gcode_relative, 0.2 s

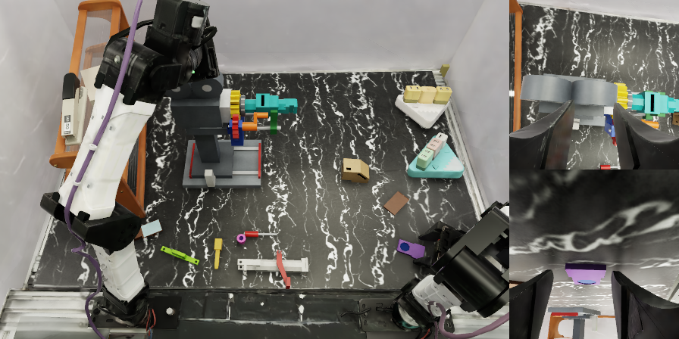R 146 -374 14, 10 24 -96, -93 37 -1, 59. L 380 134 406, 86 2 -51, 9 -99 11, 37. Camera -172 -4 921, 52 4 -85, 2 -100 -4

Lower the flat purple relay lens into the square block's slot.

T1 G91 G1 X0.6 Y-0.5 Z-0.5 A0.0 B0.0 C-0.2 S59.6
T2 G91 G1 X0.0 Y0.0 Z0.0 A0.0 B0.0 C0.0 S37.0
